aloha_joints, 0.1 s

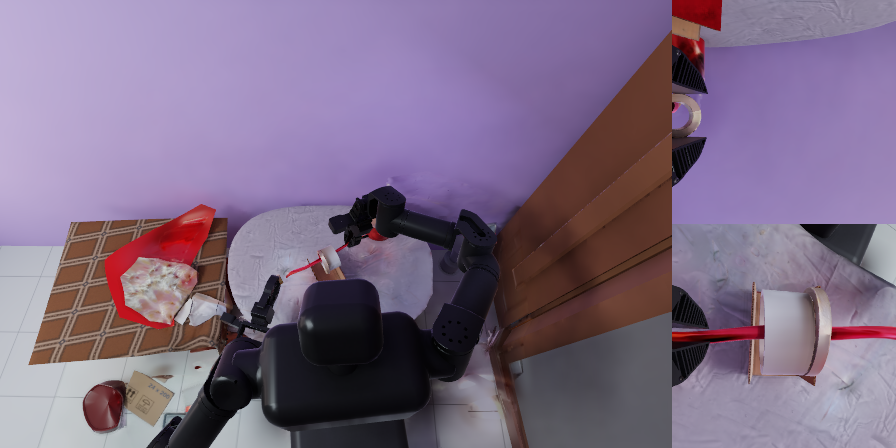R joints -74 -37 86 -98 -7 33 72, 449 -74 220, -12 25 -96, 92 40 -1, 10. L joints 42 39 -12 -121 112 -7 -22, 337 196 212, 93 -38 -4, 5 2 100, 35. Camera -100 12 1440, 46 -3 -89, -10 -99 -2
[0.735, 0.687, -0.213, -2.107, 1.958, -0.122, -0.392, 0.37, -1.299, -0.654, 1.504, -1.709, -0.114, 0.572, 1.258, 0.10]

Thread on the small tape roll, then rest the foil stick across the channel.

[0.718, 0.673, -0.229, -2.098, 1.945, -0.124, -0.387, 0.00, -1.299, -0.654, 1.504, -1.709, -0.114, 0.572, 1.258, 0.00]
